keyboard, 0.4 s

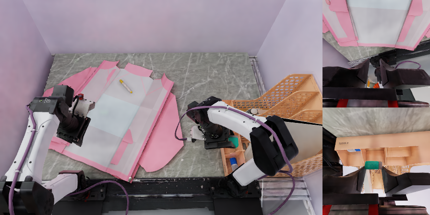R 296 836 352, 49 87 -4, 8 1 100, 51. L -302 782 323, 6 99 14, 95 -1 -32, 34. Camera 937, 2 86 52, 100 -2 0

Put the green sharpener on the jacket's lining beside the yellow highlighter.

R> a3 r1 w1 x25 L> x1
